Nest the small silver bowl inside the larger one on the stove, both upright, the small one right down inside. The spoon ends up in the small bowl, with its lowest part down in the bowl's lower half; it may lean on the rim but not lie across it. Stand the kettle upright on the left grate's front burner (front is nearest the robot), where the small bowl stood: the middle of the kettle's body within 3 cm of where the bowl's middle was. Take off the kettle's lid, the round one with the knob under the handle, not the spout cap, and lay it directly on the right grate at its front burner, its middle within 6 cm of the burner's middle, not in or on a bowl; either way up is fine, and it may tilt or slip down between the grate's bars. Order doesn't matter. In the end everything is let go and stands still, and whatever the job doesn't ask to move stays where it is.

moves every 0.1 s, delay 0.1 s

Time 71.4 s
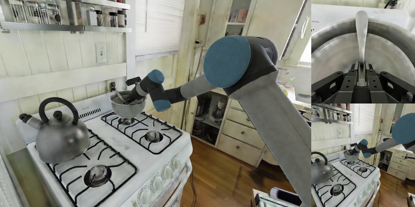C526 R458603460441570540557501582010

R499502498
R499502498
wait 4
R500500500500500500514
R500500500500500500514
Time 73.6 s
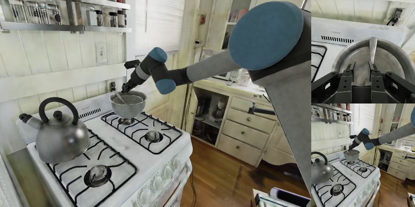C526 R457578446441573535551500586024

R459470439499486495507
R459470438499485494509
R459470439499485494500
R459470438500485495506
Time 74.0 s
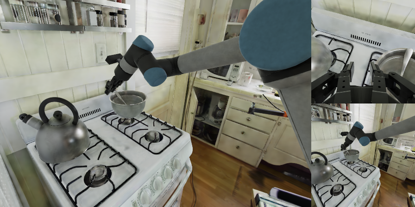C526 R441569422443579520532499595034

R459470438500486495500
R459470438499486495506
R459471439499486494500
R461474441499486494505
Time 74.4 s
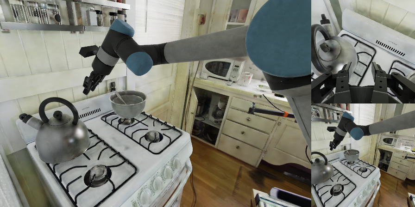C526 R426560400446583509516499599040

R462476442499486494500
R471481455499489496500
R478486467499492497500
R490493485500496499500
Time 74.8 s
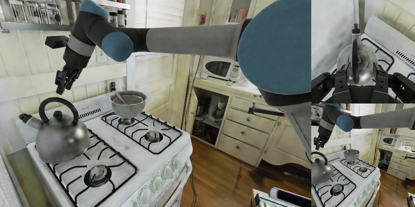C526 R414554383450587501501500600042

R495495494
R500498500
R500497500
R500497500
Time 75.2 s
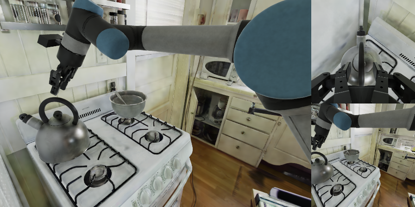C526 R413553381451587500500500600042

R500497500
R500497500
R500497500
R500497500
R500498500
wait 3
R496506500
R492514499
R486525499
R483532498
R483531499
